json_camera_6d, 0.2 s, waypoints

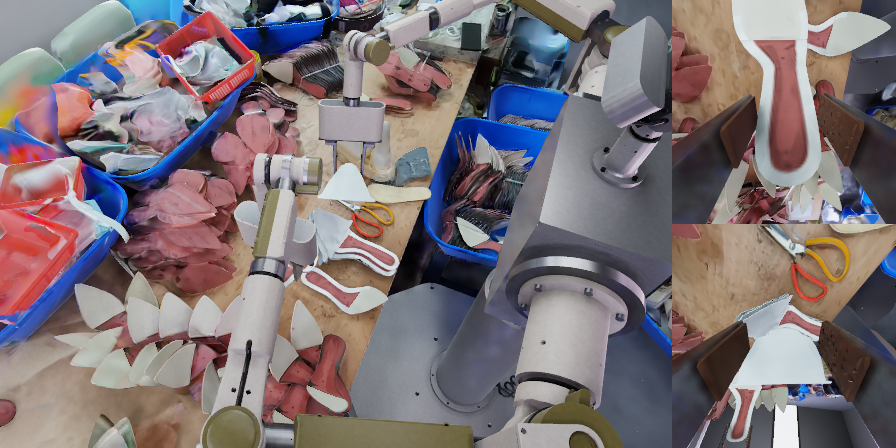R 32 -139 1156, -3 83 56, 100 5 -2, 58. L -105 90 949, 2 58 82, 92 32 -25, 52. Camera 1073, 0 -58 -81
{"right": {"position": [0.032, -0.139, 1.156], "rotation": [0.046, -0.562, 0.826, 0.998, 0.051, -0.021], "gripper": 0.058}, "left": {"position": [-0.105, 0.090, 0.949], "rotation": [0.401, -0.754, 0.519, 0.916, 0.316, -0.248], "gripper": 0.052}}

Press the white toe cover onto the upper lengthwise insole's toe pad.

{"right": {"position": [0.034, -0.141, 1.157], "rotation": [0.046, -0.562, 0.826, 0.998, 0.051, -0.021], "gripper": 0.032}, "left": {"position": [-0.105, 0.091, 0.949], "rotation": [0.402, -0.754, 0.520, 0.915, 0.317, -0.248], "gripper": 0.026}}
